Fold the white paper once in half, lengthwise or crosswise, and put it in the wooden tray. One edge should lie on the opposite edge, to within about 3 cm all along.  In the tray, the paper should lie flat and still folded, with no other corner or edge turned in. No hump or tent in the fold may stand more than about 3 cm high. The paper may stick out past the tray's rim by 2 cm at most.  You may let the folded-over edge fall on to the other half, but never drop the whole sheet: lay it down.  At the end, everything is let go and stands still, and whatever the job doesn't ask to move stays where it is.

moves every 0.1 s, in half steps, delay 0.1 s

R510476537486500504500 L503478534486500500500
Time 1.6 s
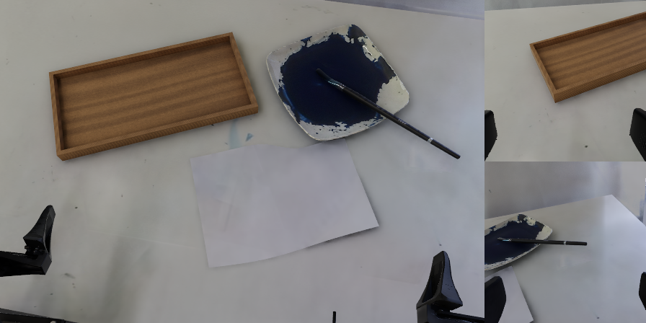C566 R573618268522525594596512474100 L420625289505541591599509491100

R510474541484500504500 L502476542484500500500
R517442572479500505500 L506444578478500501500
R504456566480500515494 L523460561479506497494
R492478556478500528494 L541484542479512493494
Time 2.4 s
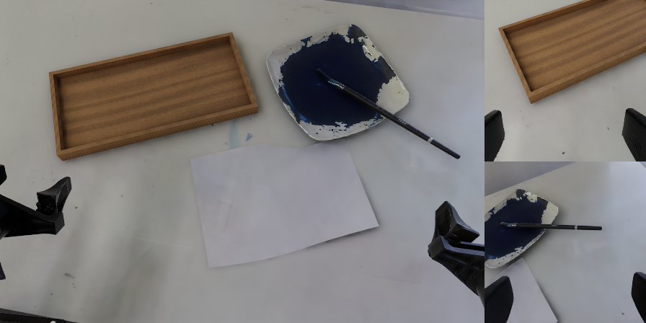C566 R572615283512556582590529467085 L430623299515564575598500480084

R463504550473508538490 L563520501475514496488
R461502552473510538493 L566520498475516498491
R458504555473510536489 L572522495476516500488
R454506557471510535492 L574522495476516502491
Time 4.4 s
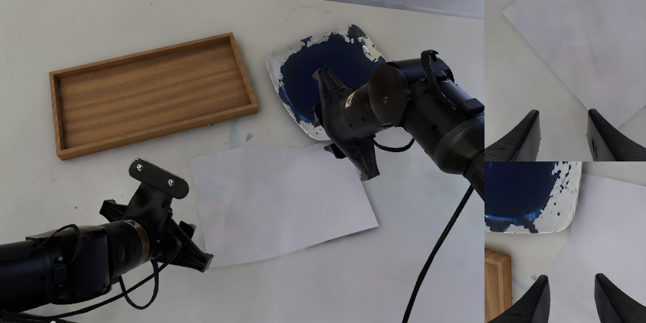C566 R530634323484596524539529412033 L478641285524590536587496451034

R434546516475516506500 L542518471501506508500
R453534509480512503500 L532512481501504506500
R460528504484510502500 L524510484
R464524501486508500500 L522510485501504504500
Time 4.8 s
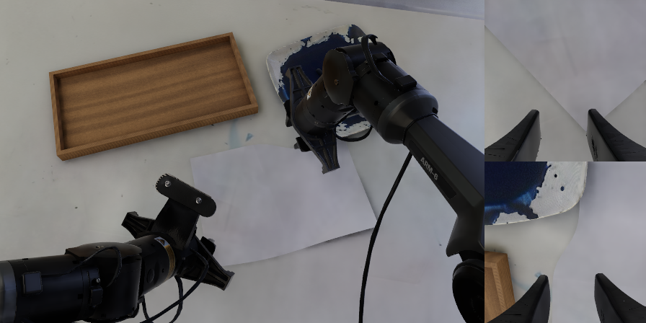C566 R521640326483597515531520407033 L484643281524591535585498448034

R466524501488508500500 L522510485
R469522498490508499500 L518508487
R475518498490506499500 L517506489
R480514499492504499500 L513504492503502504500
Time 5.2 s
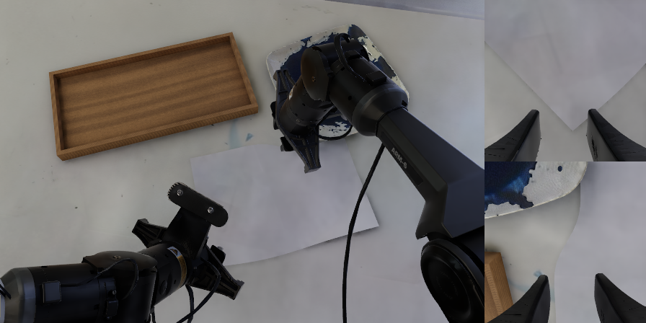C566 R517644326484598511527515405033 L487645278524591534585498447034

R482512499492502501500 L511504494
R481512497494504501500 L511504494
R481512497494504501500 L511506494
R481510497494504499500 L511506494500502502500
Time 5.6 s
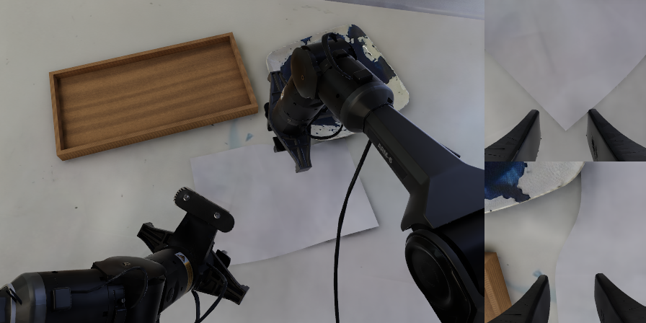C566 R514647327483598509524512404033 L489645277523591535584499446034

R488506498 L508504497
R491504497 L506502497
R495502497 L506500497
R497500496 L506500497
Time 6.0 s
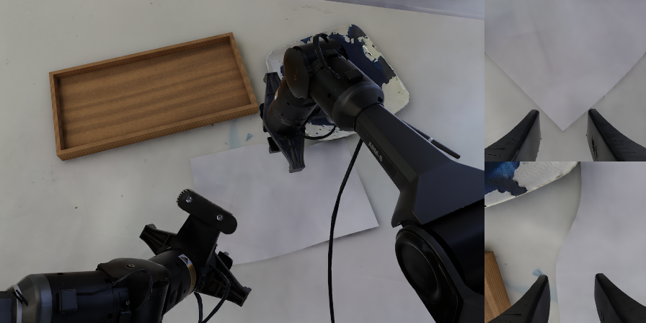C566 R513647327484598507523511403033 L489645277523591534584499446034

R497500496 L506500497
R495500497 L504502497
R497500496
hold
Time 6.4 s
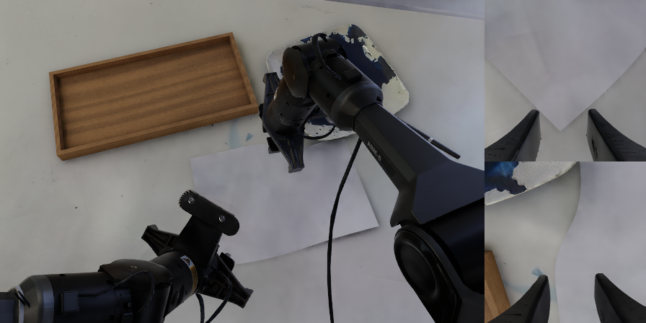C566 R513647326484598507523510403033 L490646277523591534584499446034

hold
hold
hold
R495522509496500501500 L503504504
R492540515492500499500 L503508506
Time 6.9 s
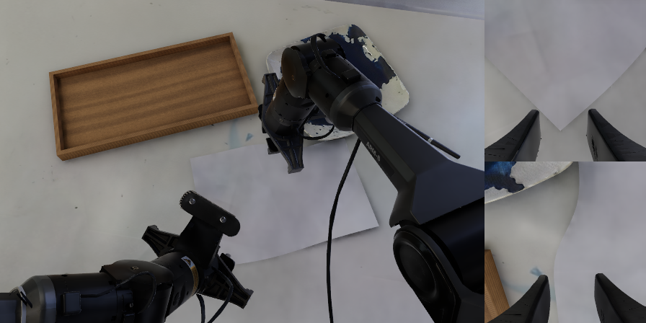C566 R512648327484599506524510403033 L490646277522591534584500446034

R493548519492500499500 L503510506
R496534511494500499500 L503508506
R499526508494502501500 L505508507500498498500
R499522506 L505510507
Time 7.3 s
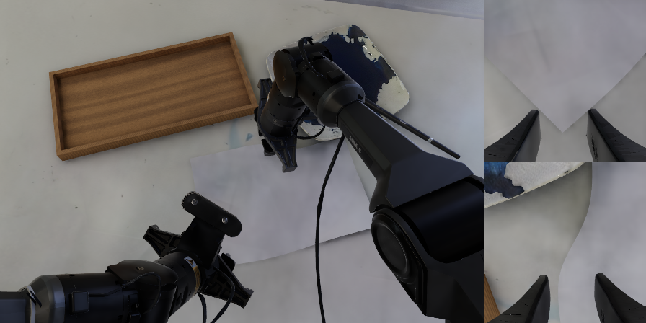C566 R511655329485599502524505403033 L490647277521591535584502445034

R499524506496500501500 L507510507
R501520504 L507508505499498496500
R501518504498500500500 L507508505
R501516504 L505508505
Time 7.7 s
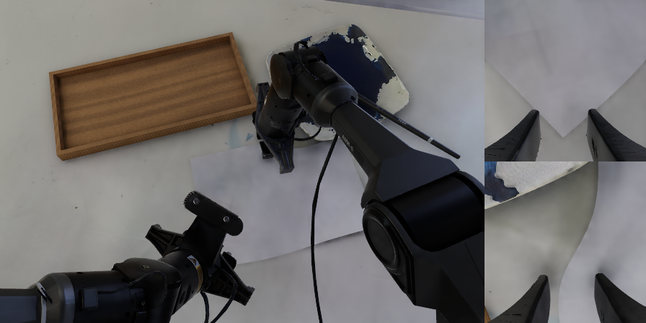C566 R511659329485599499523503403033 L490649278521591535584502446034

R501516504498500500500 L505508505500498498500
R503520504 L505508505
R502522502 L505508505
R502522502496500501467 L505504505
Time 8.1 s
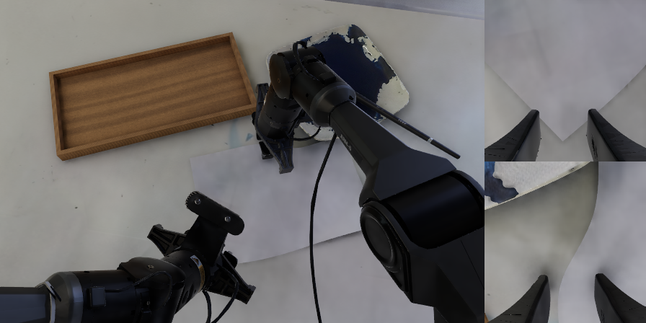C566 R511659329485599499524503403033 L490651278520591536585502447034

R504522499496500501467 L507502503
R504522501498500500483 L504500501
R506522499498500498492 L504498501
R506522499498500498492 L504498501
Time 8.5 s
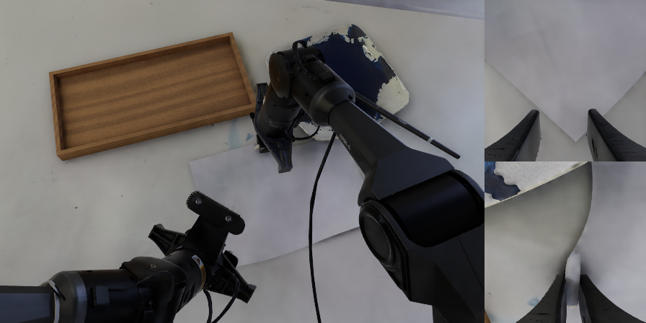C566 R510659329485599499523502403008 L490651279520591536585502447034

R506522499498500498492 L504500501
R506520499 L504498501
R506520499
R506518499
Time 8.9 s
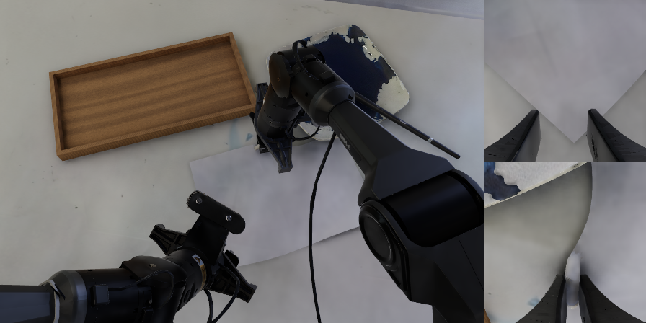C566 R510659329485599499523502403008 L491651279521591535585501447034

R506518499
R506518499
R506518499
R506518497
R506518497
R504518497
R504518497
R506518497
R506518499
R506518497
R506488497500500500492 L510504502
R506458497502500500492 L523510505
R506456497 L521512505
R507434493509500503492 L520520501
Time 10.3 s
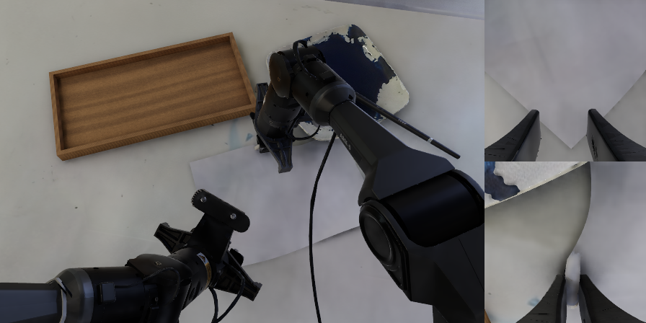C566 R510659329485599498523501403008 L494651279522591535585500447034

R506412489515500504492 L520526501
R508398483523500505492 L514534500
R507400479527500506492 L508536499
R507410469531500507492 L502538498
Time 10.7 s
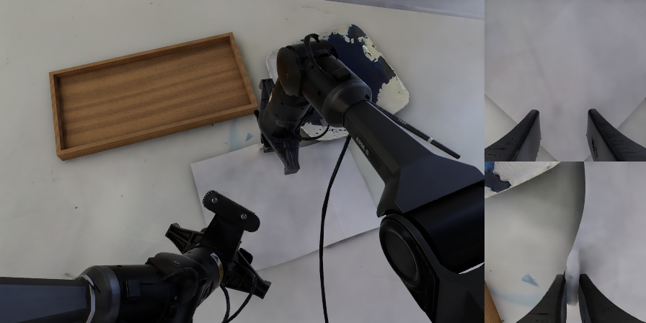C566 R512648325483599503523507403008 L496655280521591536585500447034

R508418460536500509492 L497540496
R508428448540500508492 L493532497
R512434442542500510492 L489522496
R513448435542500510492 L487514496
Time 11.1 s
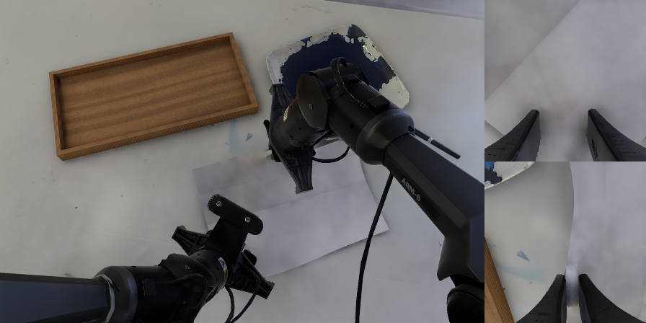C566 R515640315480596519522523405008 L498659280523590536585499447034

R514456433542500510492 L487512496
R508464456532500509492 L487512496
R508474456527498508492 L487512496
R508482446527498508492 L490510498
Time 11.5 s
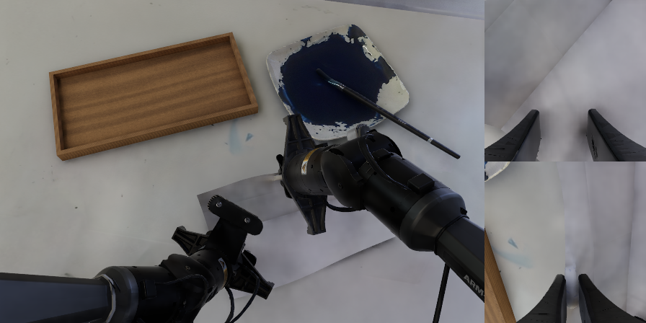C566 R518637304477591533521538410008 L497659280522591536585500447034

R507484454523498507492 L493506497
R507494452520496509492 L496504499
R508502448518494510492 L496504499
R506500457515494508492 L498504498
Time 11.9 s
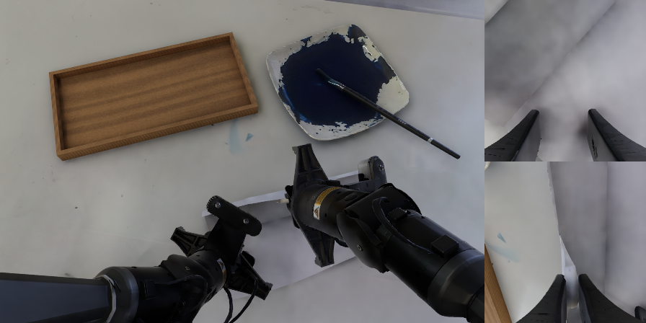C566 R520640294474588540521545413008 L497660280522591536585500447034

R506510457511496506492 L498504498
R505520455507496505492 L498504498
R503516465505496503492 L498504498
R503522467498498500492 L488486488
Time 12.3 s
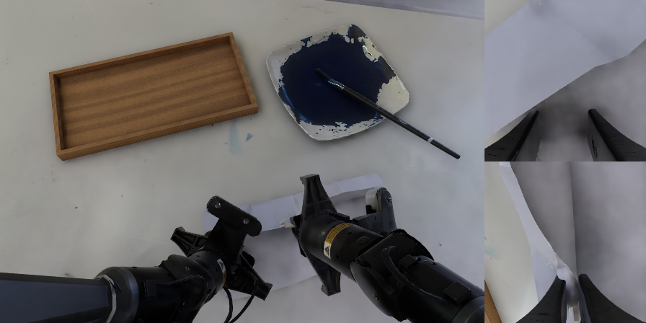C566 R522644288472586542519548414008 L497660280522591536585500447034

R505532463491496497492 L480468477498498502500
R508544458483498492492 L467460454
R510552460478498489492 L462456445502498500500
R504532475485498492492 L472466464
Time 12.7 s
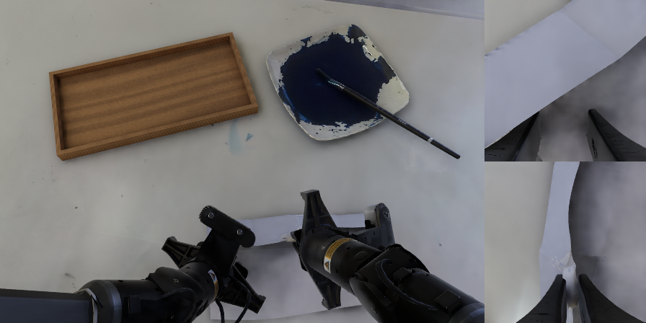C566 R523651283474590536520541411008 L492656272521592534584501446034

R502514484493498497518 L483466480503496495500
R499500492498498498518 L490460489503496493500
R514470502500504500513 L499458492501500494500
R530444510500512502500 L503460493501502496500
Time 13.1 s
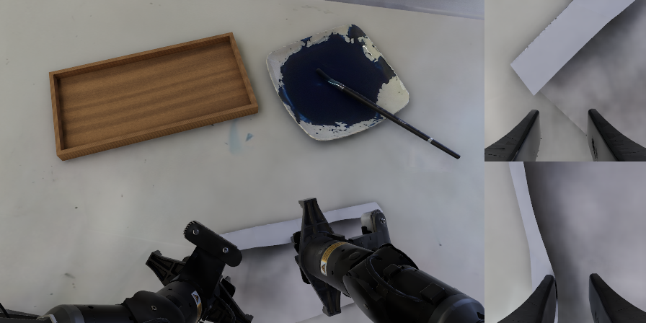C566 R524653281476592532522537410025 L489653269521591535584501446034

R531432516500514502500 L506466497502504498500
R544432514503518504500 L518466501502512500500
R558436510505522503500 L533464507500520500500
R559442505507522503500 L540464508500522498500
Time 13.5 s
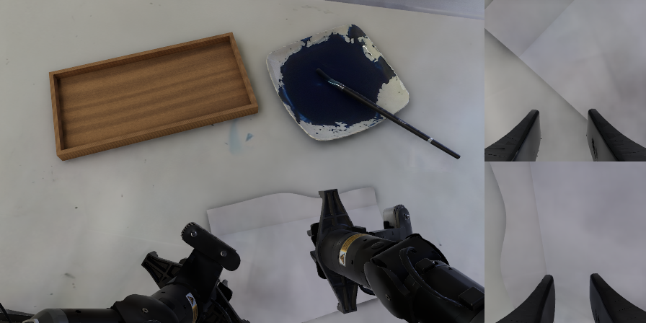C566 R532645282480592533512535407025 L490651268521592533580503440034

R563446501507524503500 L544464512500524500500
R568448498509526503500 L546466513500526500500
R568452496509526503500 L546468513500526502500
R572454493510528501500 L547472515500526502500
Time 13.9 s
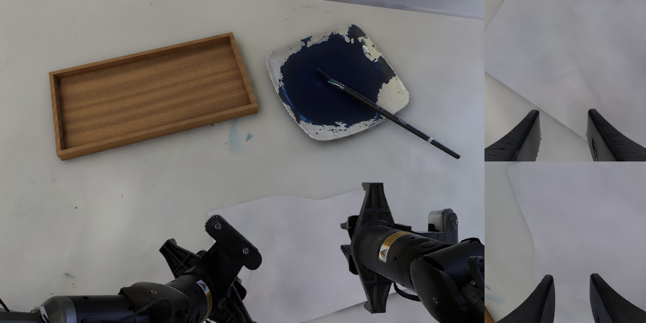C566 R543638283484591538497538408025 L496647269524593529570504429034

R575456491510530501500 L549474517500528502500
R572458491510528501500 L547474517500526502500
R575458491512530498500 L550476521500528502500
R577456491514530498500 L554476522500530500500
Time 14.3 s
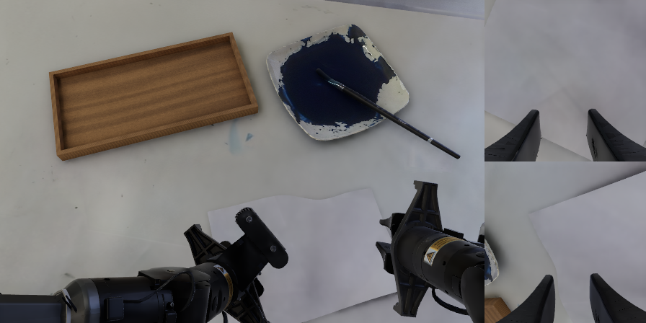C566 R555632282491589544481542411025 L502646271525594525558506419034

R571458489514528498500 L552478523500530500500
R545470491510516497500 L558476526500530498500
R519482493506506497500 L556476526500530498500
R506486497 L554476524500528498500
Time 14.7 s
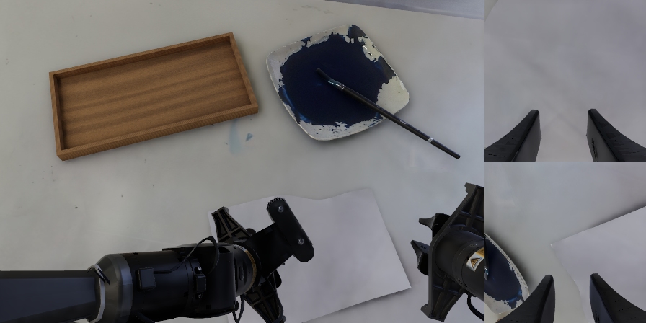C566 R563629281497587548471546416025 L510645274526595519543506410034

R504486497 L537478519500518498500
R504486497 L533478515499516496500
R504486497 L531478516499514496500
R504490499 L533478515501514496500
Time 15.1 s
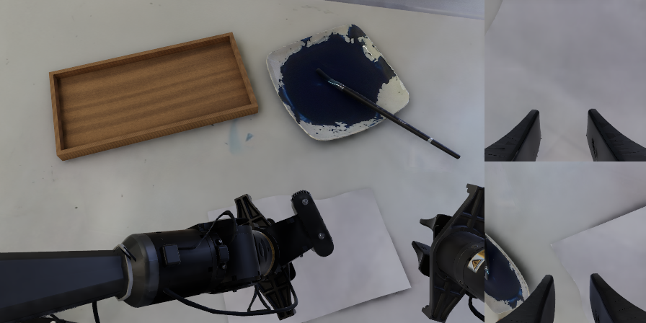C566 R563628281497587549471546416025 L514645276527595515532506406034

R502492500 L530478514501512496500
R502496500 L528478514499510496500
L526478514499510496500
L526478514499510494500
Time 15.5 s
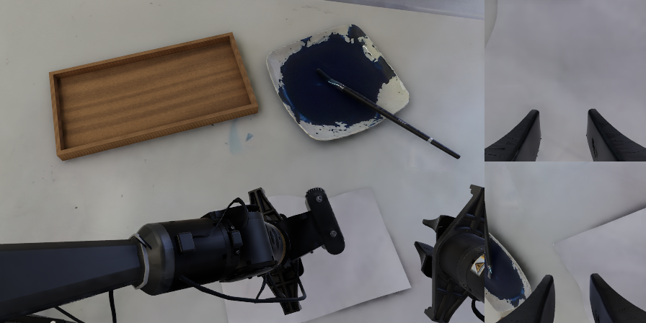C566 R564628280498587550471547417025 L517645277528595513526506403034

L524478513499508494500
L520478509499504494500
L515478508
L511478506
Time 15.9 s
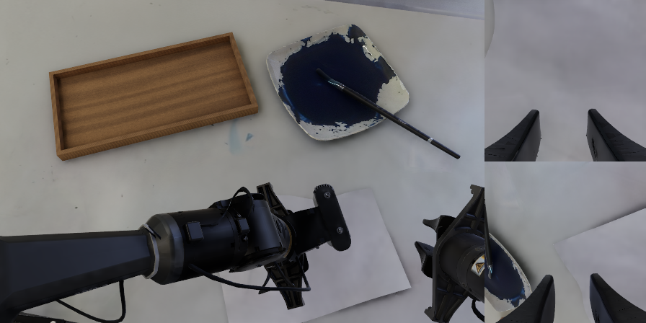C566 R564628280498587550471547417025 L519645278528595511522505403034

L511478506
L511478506
L509482507
L507486505
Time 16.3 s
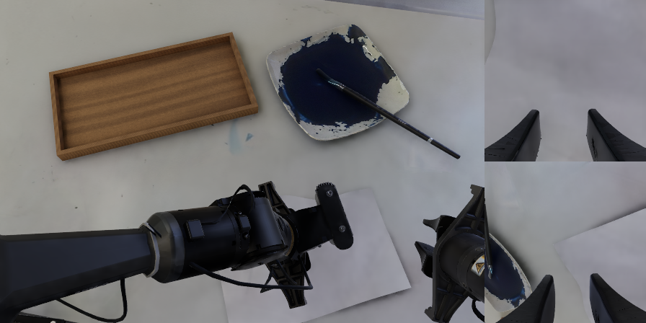C566 R564628280498587550471547417025 L520643279529595511522505403034

L504490501
L502492500
L502494500
L500496500
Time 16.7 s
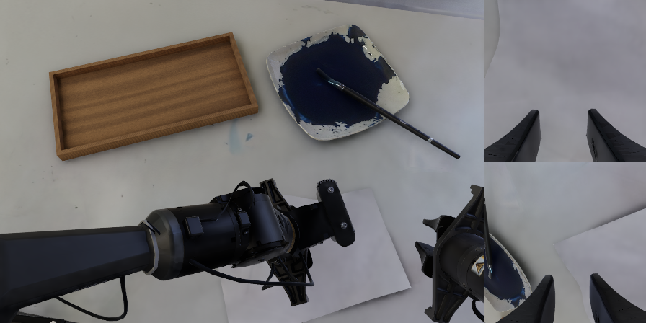C566 R564628280498587550471547417025 L520643279530595511523504403034

hold
hold
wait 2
R474510514492492501500 L487506494502490498500
R450522528484482500500 L472510490501478496500
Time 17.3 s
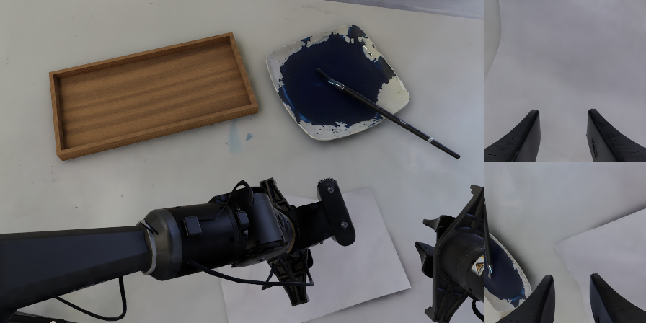C566 R563627281497586550472548417025 L520642279530595512524504403034

R449522526484484500500 L474512490501478496500
R445530526478482501500 L472514490501474496500
R440534529474478500500 L470516488501472494500
R447528524478482501500 L474514490501476494500
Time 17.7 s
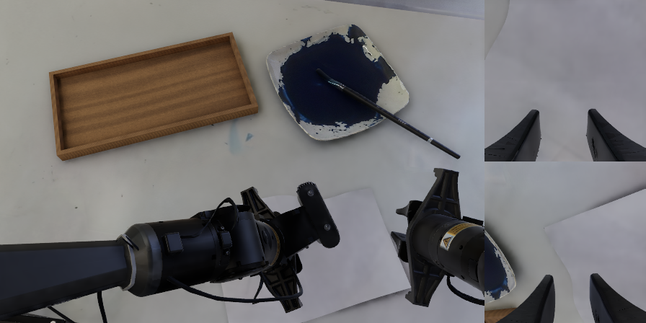C566 R554631287492592539482538409025 L514644277530594517539504408034

R441530523478480501500 L472514490503476493500
R433534524474478502500 L468514489503472493500
R442530519478480501500 L474512490501476494500
R440532519476478502500 L472514490501476494500
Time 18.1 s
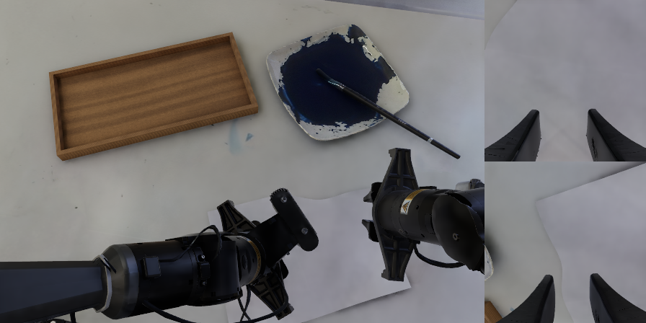C566 R545635292488595528493527404025 L509645276529593522553504415034

R434536522474476502500 L470516486501474494500
R444530516476480502500 L474514488501478496500
R442530515476480502505 L474514488501476496500
R444530514476480500505 L474514488501478494500
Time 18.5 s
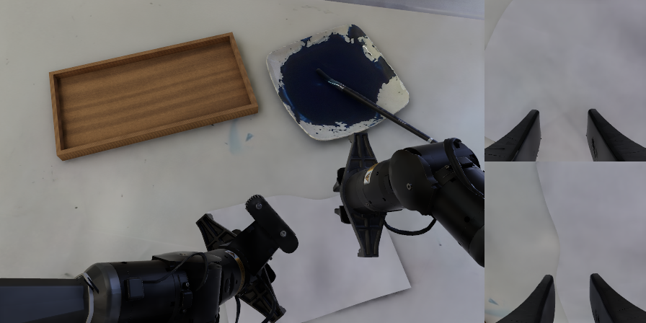C566 R536639297485598516504517402028 L504647274528592527564503423034

R444530514476480500500 L472514488501478494500
R460524506482488501500 L480510491501486496500
R468520501484490500500 L485510492502488498500
R470518500486490500500 L487510492500490498500
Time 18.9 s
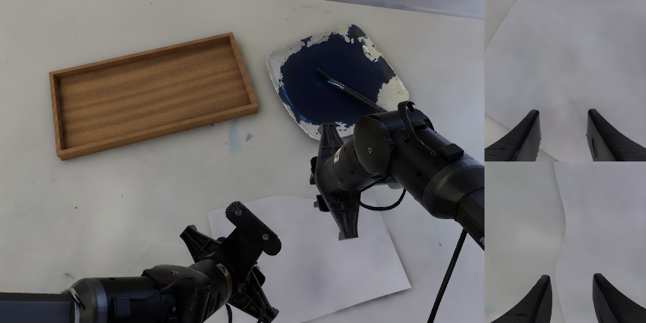C566 R530642301484599507513509401030 L501648273527591531572502431034

R468518501486490500500 L485510492500490498500
R472518500488490500500 L485510492500492498500
R475516498488492502500 L487508494502494500500
R477516497488494502500 L487508494502494500500
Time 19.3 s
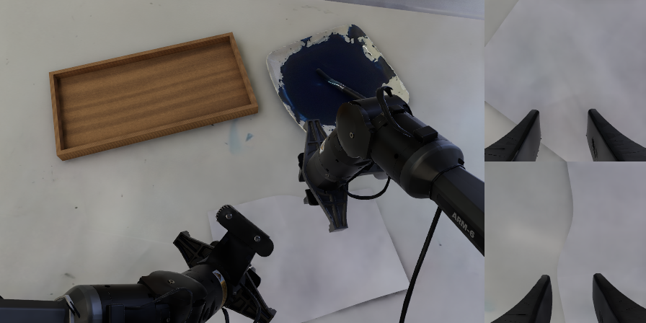C566 R526644303484599501518504402030 L499649273527591533576501436034

R479514495488494500500 L487508494
R479514495488494500500 L485510494500494500500
R481514495490494499500 L487510496
R485512492492496501500 L489508496
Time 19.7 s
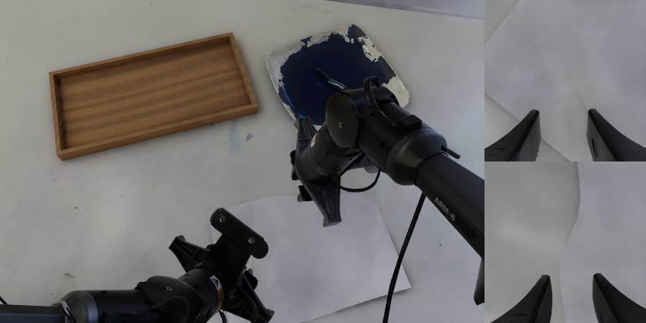C566 R524645304484599498521501402030 L498649272527590534579500439034

R489510492494498501500 L491506497
R490508489494500501500 L493506497
R492508489 L493506497
R492508489 L493506497
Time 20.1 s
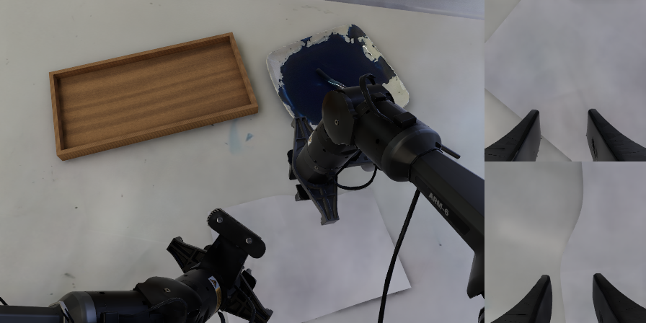C566 R523646304484599497521501402030 L497649272526590534579500439034

R492508489 L495504497
R495506491
R497504494
hold
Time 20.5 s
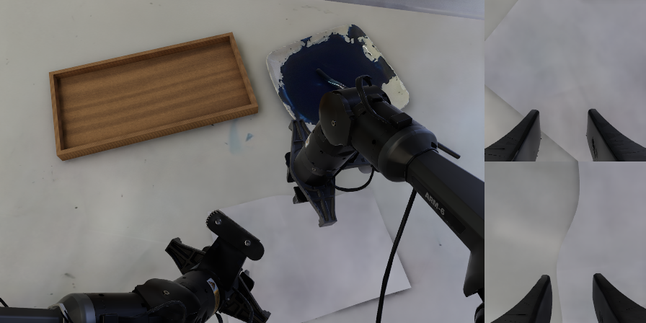C566 R522646303484599495522499402030 L497650272526590534579501438034

hold
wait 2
R495528505500498498500
R489556510500496498500
R490566512
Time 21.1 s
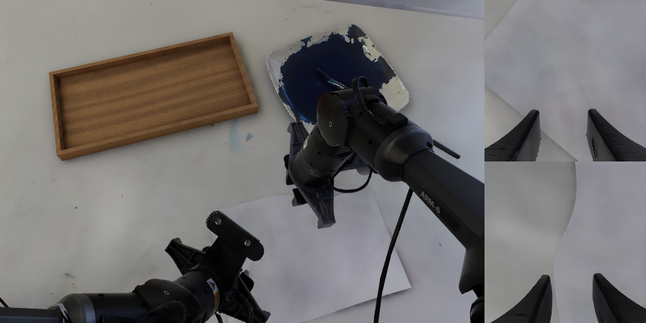C566 R522650302485598492523496403030 L497650272526590534579501438034

R492560513
R497550507
R499546504
R500530502504498501470
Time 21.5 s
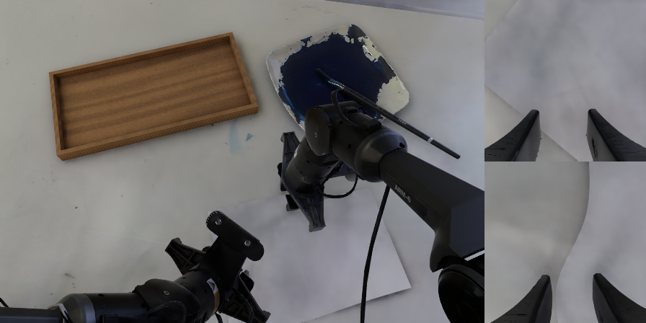C566 R521659303485599492523496403030 L497650272526590534579501438034

R500516502504498501470
R502514498500498500485
R505514493498498498492
R505512493498498498492
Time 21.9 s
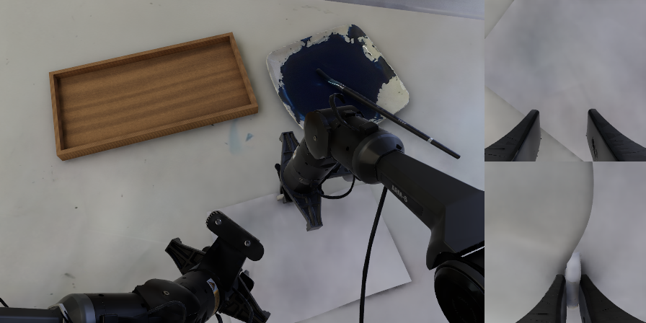C566 R520659305484599495523499403008 L497650272526590534579501438034

R505512493498498498492
R502500500
R501488506
R496488527
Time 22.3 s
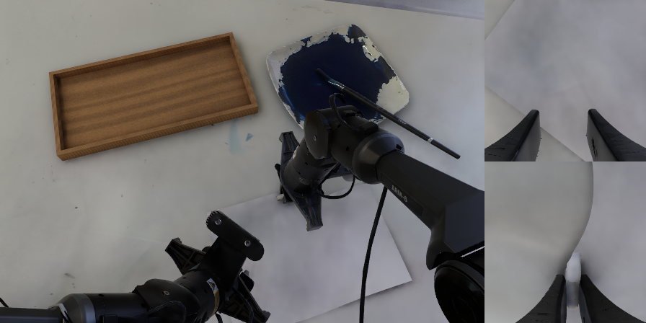C566 R520659305484599495523498403008 L497650272526590534579501438034

R491488546
R490488558504500497492
R492490556
R497490547
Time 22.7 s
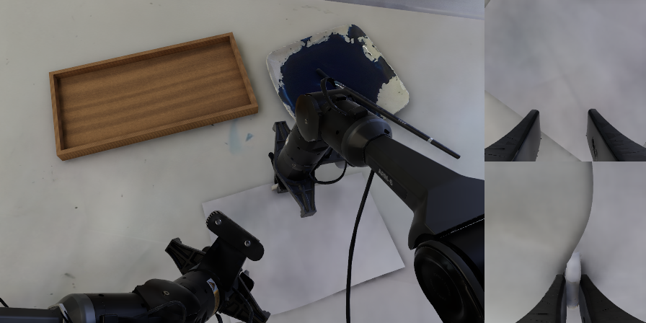C566 R517659311484599494524498403008 L497650272526590534579501438034

R501490532
R502490528
R504490528501502496492
R504490530
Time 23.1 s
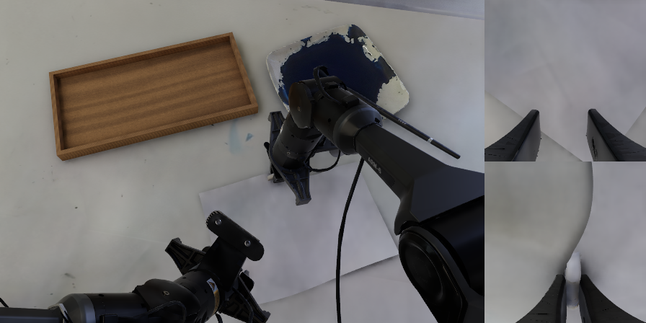C566 R516659315485599493525497403008 L497650272526590534579501438034

R504492528
R504492528
R504492528
R506490525
